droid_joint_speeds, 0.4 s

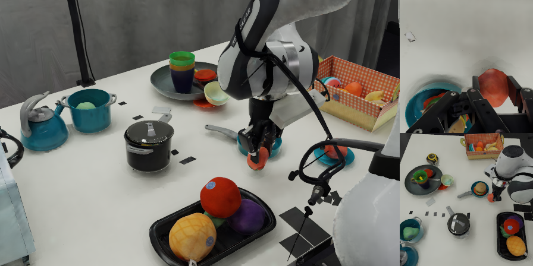R joints -25 29 2 -123 -2 153 -28, 518 -223 57, 0 -1 -100, -10 99 -1, 40. Camera -101 368 698, 68 -46 -57, -56 -83 0

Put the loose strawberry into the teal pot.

[0.06, 0.02, 0.09, 0.16, 0.06, 0.06, 0.10, 1.00]
